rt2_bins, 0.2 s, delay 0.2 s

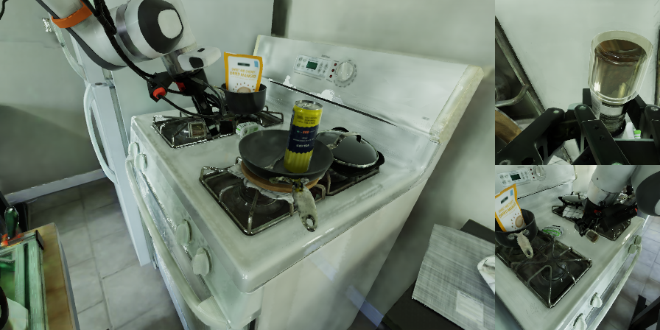R 535 157 69, 31 -11 -94, 29 96 -1, 39. Camera 227 -390 341, 53 66 -53, 79 -61 4

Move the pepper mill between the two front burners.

0 128 128 120 128 128 128 255
